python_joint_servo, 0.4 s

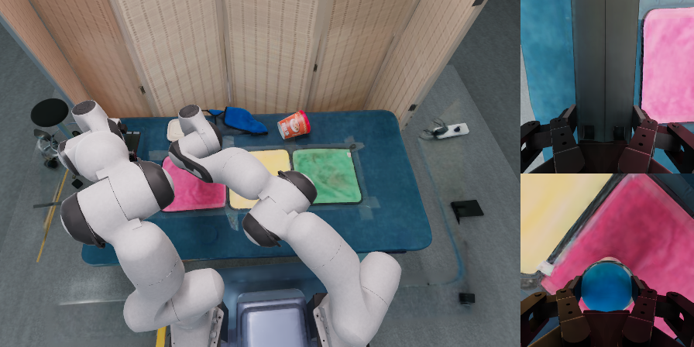R joints 54 54 -19 -67 17 118 126, 570 251 102, 0 -2 -100, -69 73 -1, 55. L joints 18 15 13 -117 -4 131 -12, 511 547 188, 0 0 -100, 0 -100 0, 58. Camera -138 36 1228, 50 -1 -86, -1 -100 0
right.servo_j([0.939, 0.947, -0.337, -1.170, 0.295, 2.054, 2.194])
right.gripper.move(0.055)
left.servo_j([0.308, 0.261, 0.224, -2.036, -0.072, 2.291, -0.207])
left.gripper.move(0.058)

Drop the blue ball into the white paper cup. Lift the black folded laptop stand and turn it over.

right.servo_j([0.906, 0.876, -0.307, -1.232, 0.365, 2.081, 2.139])
right.gripper.move(0.085)
left.servo_j([0.303, 0.217, 0.215, -2.050, -0.093, 2.242, -0.208])
left.gripper.move(0.018)
